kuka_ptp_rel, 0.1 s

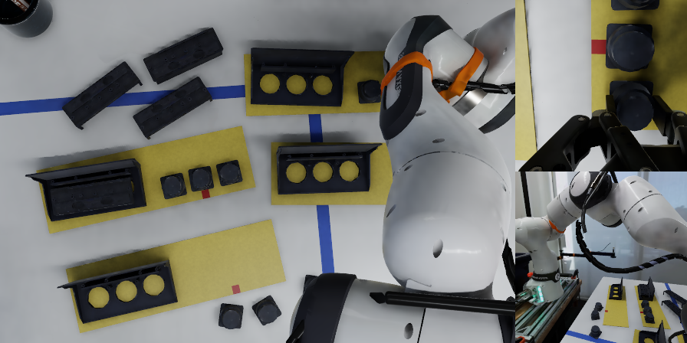R joints -7 60 -26 -82 34 136 48, 628 -333 33, 0 0 -100, 100 -6 0, 41. Camera 458 72 966, 5 -7 -100, -11 -99 6

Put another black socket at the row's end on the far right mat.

PTP_REL {A1 -0.10, A2 -0.05, A3 0.16, A4 -0.02, A5 -0.22, A6 0.05, A7 0.12}
GRIP(1.3)
